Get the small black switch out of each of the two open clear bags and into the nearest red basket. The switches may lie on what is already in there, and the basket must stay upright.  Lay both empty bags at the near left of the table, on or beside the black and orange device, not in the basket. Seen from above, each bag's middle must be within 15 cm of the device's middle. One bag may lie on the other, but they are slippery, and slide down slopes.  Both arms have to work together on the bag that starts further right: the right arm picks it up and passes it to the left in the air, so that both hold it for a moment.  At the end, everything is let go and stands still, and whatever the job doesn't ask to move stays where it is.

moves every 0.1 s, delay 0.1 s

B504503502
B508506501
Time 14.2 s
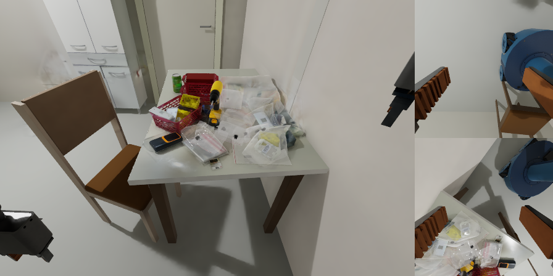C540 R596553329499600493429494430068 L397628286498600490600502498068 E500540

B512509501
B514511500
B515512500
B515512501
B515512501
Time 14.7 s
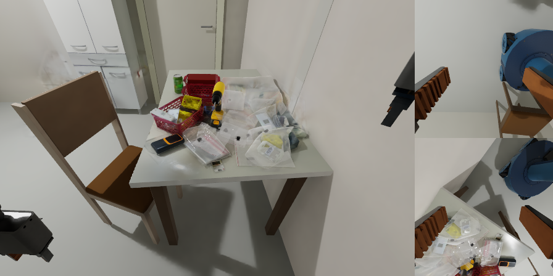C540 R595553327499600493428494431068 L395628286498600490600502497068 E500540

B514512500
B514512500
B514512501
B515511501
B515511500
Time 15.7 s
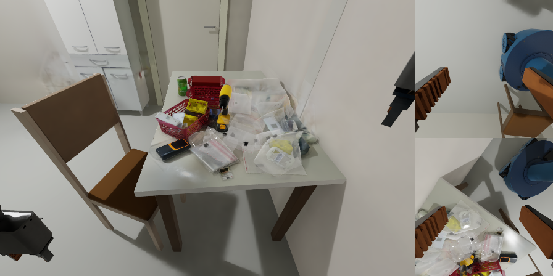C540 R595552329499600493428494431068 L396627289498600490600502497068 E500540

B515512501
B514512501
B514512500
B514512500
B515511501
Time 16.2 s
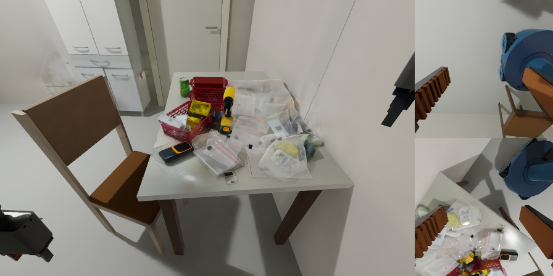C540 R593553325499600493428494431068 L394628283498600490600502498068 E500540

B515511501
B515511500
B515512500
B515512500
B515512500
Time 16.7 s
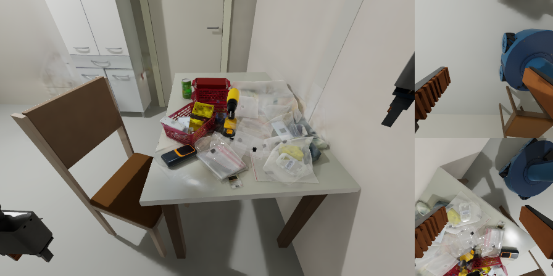C539 R595550325499600493428494431068 L395625285498600490600502497068 E500540

B515512501
B514512501
B514512500
B514512500
B515511500
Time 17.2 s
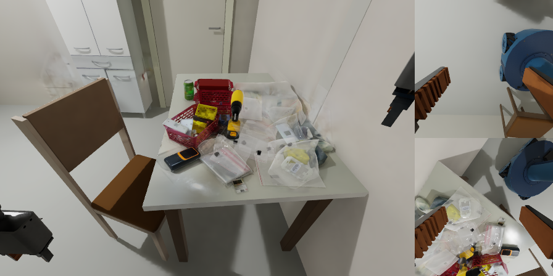C540 R595556326499600493429494430068 L396631282498600490600502499068 E500540

B515511500
B515511501
B515512501
B515512500
B515512500
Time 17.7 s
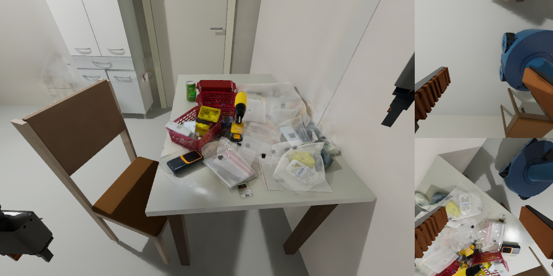C540 R595553331499600493428494431068 L395628291498600490600502497068 E500540

B515512500
B515512501
B514512501
B514512500
B514512500
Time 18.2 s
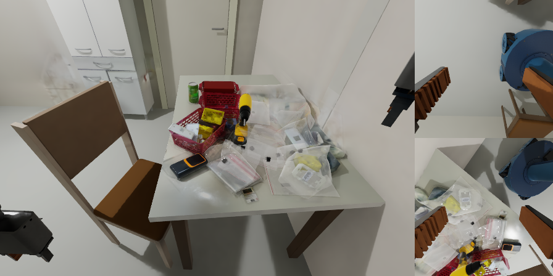C539 R595551329499600493427494432068 L395625290498600490600502496068 E500540

B515511501
B515511501
B515511500
B515512500
B515512501
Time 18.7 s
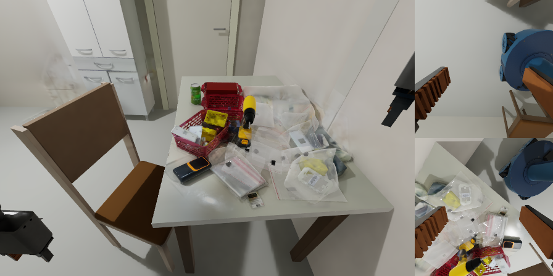C540 R592551330499600493428494430068 L393626288498600490600502498068 E500540

B515512500
B515512500
B515512501
B514512500
B514512500
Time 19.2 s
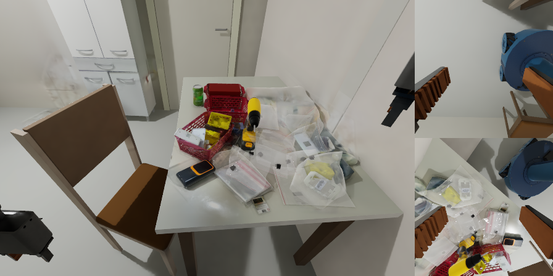C540 R597555331499600493428494430068 L397630289498600490600502498068 E500540

B514511501
B515511501
B515511501
B515512500
B515512500
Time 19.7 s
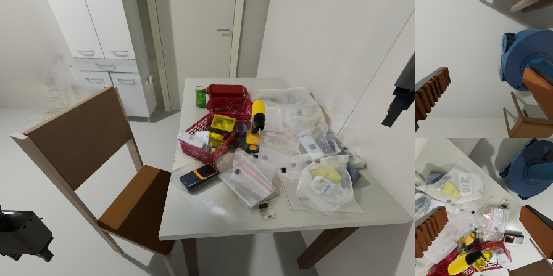C540 R593552330499600493428494431068 L393627288498600490600502498068 E500540

B515512501
B515512501
B515512500
B515512500
B514512500
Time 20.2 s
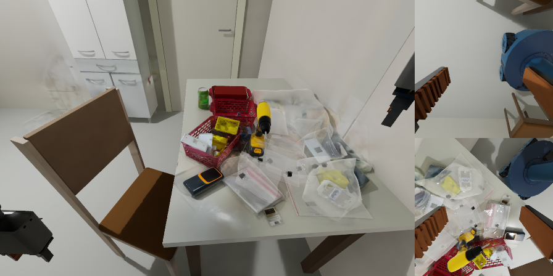C540 R594554328499600493428494431068 L394629289498600490600502496068 E500540

B514511500
B514511501
B511508501
B507506500
hold
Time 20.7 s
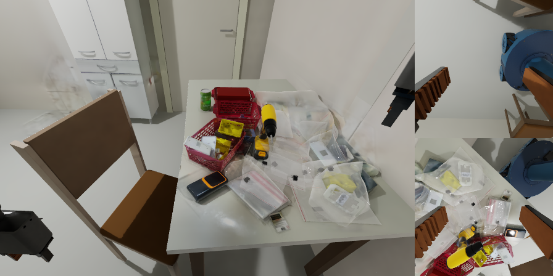C539 R591548329499600493428494430068 L392622287498600490600502498068 E500540

hold
hold
hold
R495503509503496500500
R490506519506492500500
R489507521507491500500
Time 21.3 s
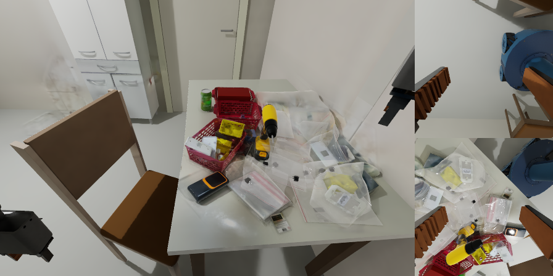C539 R591548332499600496431496428068 L392622286498600490600502498068 E500540

R489507521507490499500
R492514512504499503500
R495520504500508508500
R501525500498512512500
R497527501497513513500
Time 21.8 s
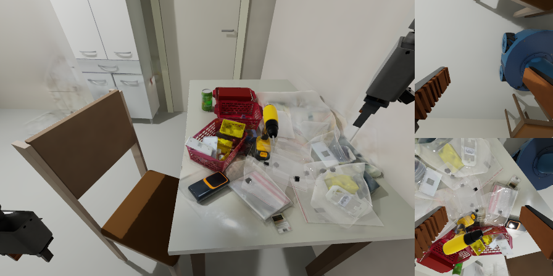C539 R585557338490599502430495429068 L392622286498600490600502498068 E500540

R498527501497513513500
R497528501497513512500
R497527501497512512500
R497527501498513512500
R497527501498513512500
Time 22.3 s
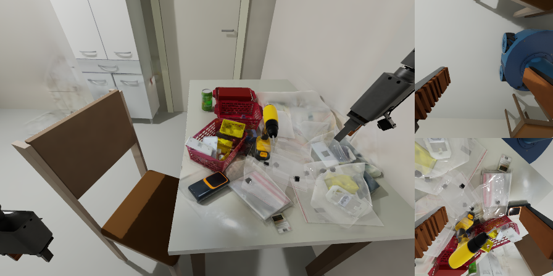C539 R583570339470595502419476446068 L392622286498600490600502498068 E500540

R497528501497513513500
R497527501497514512500
R497527502497514512500
R497528502497513512500
R497528501497513512500
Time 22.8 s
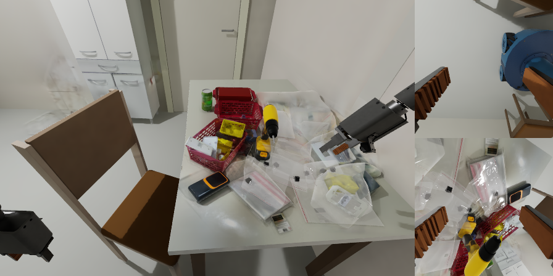C539 R581584340450586508417455468068 L392622286498600490600502498068 E500540

R497527501497514513500
R497527501497514513500
R497528501497513512500
R497528502497513512500
R497527502497514512500
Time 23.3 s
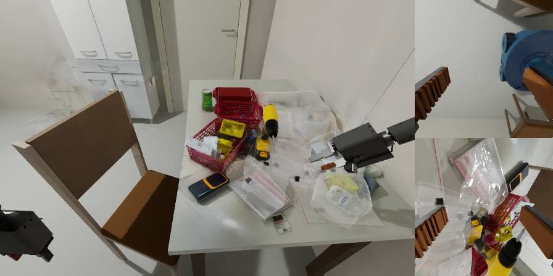C539 R578599342435573518424435491068 L392622286498600490600502498068 E500540

R497528501497514512500
R497528501497514512500
R497528501497514512500
R497528501497513512500
R497528501497513512500
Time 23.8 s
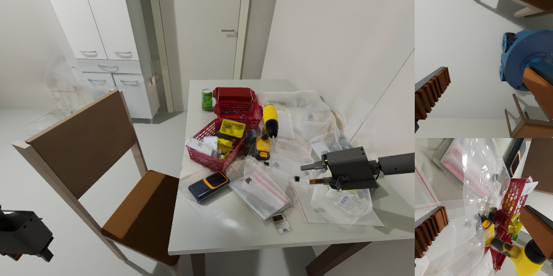C539 R576613343426559533442420511068 L392622286498600490600502498068 E500540

R498525501497513511500
R498523501497512510500
R499513500498506506500
R500504499
hold
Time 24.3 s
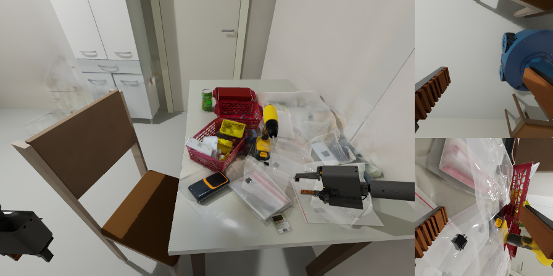C539 R574623343424548544458412523068 L392622286498600490600502498068 E500540

hold
hold
R494505510502501502500
R488510519503502505500
R484509515502502505500
R484506509501501504500
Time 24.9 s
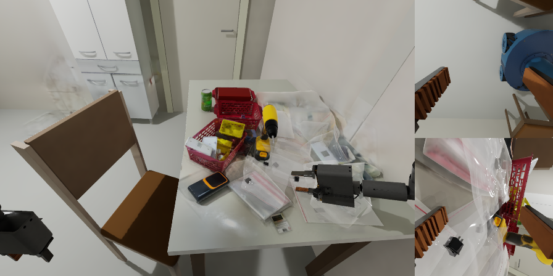C539 R572625348423544547462410521068 L392622286498600490600502498068 E500540

R483503509
R482502510501500502500
R485500508
R489500506
R494500503500500500460
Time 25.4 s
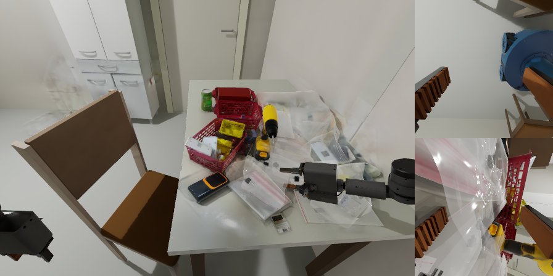C539 R563626353422540547465408520068 L392622286498600490600502498068 E500540

R498500500500500500460
R500499500501500501468
R500498500501500502478
R500498500501500503480
R500498500502500504481
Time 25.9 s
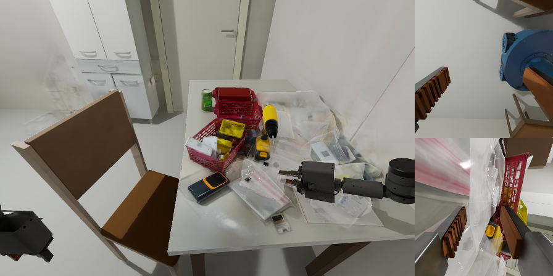C539 R563625353421537548467407519031 L392622286498600490600502498068 E500540

R500497500502500504481
R500497500501500503490
R500494500501499502490
R500490500501498501490
R499483499500496499490
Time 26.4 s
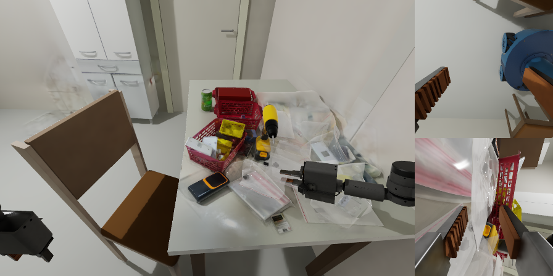C539 R563623353418532548472405516029 L392622286498600490600502498068 E500540

R498478497499494498490
R499474497499493497490
R499471498499493498490
R499482499500496499490
R499495500
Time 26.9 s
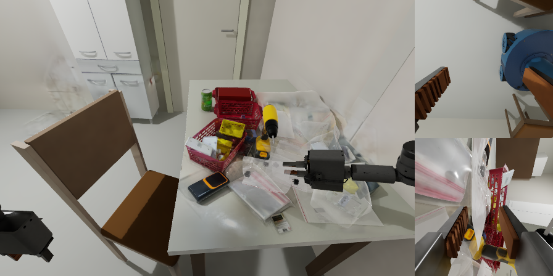C539 R562611352415535539468406514028 L392622286498600490600502498068 E500540

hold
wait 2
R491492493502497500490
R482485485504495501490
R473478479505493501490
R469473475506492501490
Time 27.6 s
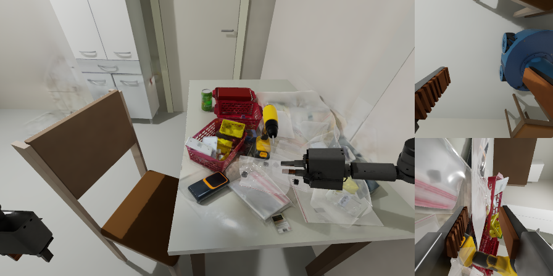C539 R556607348413534535467406509022 L392622287498600490600502498068 E500540

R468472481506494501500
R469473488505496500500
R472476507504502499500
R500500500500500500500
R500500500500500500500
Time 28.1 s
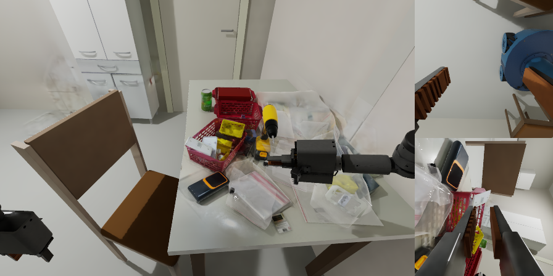C539 R542595341410530530468405498012 L392622286498600490600502498068 E500540

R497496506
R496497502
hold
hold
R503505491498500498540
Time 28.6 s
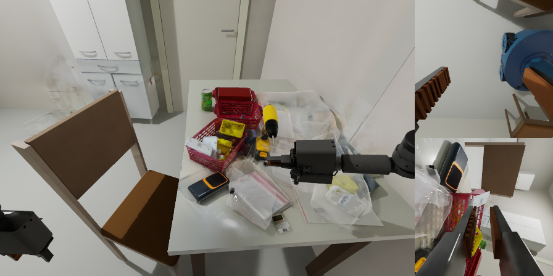C539 R542594342411531533468405500012 L392622286498600490600502498068 E500540

R505510482497501497540
R508513477496501496531
R509514475495502495516
R509515473496502495500
R510516473496501495500
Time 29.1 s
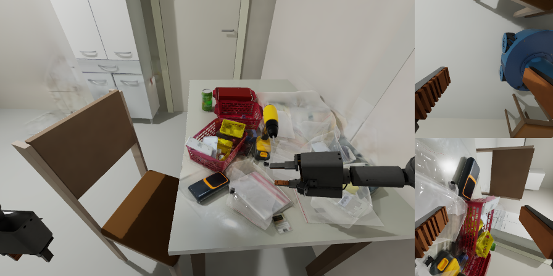C539 R545601331414540532461408508068 L392622287498600490600502498068 E500540

R510516473495501495500
R509516473495502495500
R508520477497501497500
R507524481499500498500
R505527483
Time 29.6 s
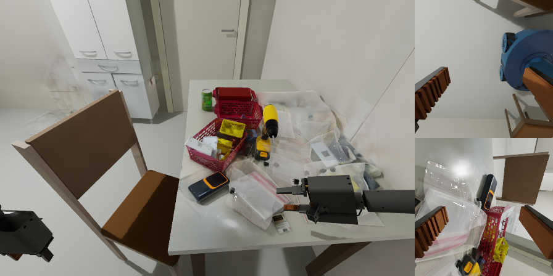C539 R549609318417547531455412514068 L392622287498600490600502498068 E500540

R504529484
R504526487
R504523489
R502513494
R501503498
